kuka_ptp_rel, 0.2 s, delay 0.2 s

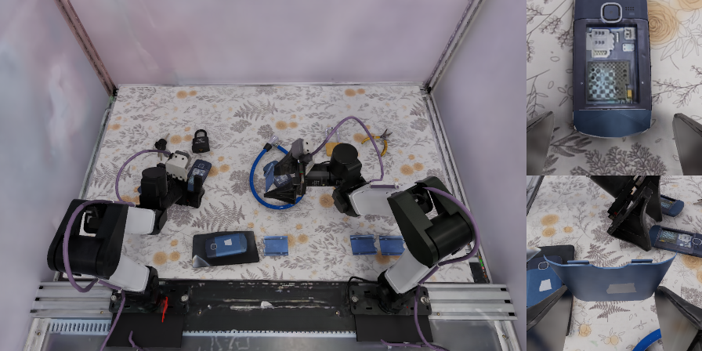R joints 28 94 35 58 -63 1, 255 -1 174, -1 100 -1, 100 1 -1, 58. L joints -6 86 17 36 14 5, 327 241 26, 80 -30 -52, -34 -94 2, 82. Camera -176 -5 950, 50 2 -86, 1 -100 -2

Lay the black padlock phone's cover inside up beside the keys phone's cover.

R: PTP_REL {A1 0.00, A2 -0.02, A3 0.00, A4 0.00, A5 0.00, A6 0.10}
R: GRIP(16.5)
L: PTP_REL {A1 -0.23, A2 -6.19, A3 -1.22, A4 0.13, A5 4.11, A6 -0.23}
L: GRIP(84.8)
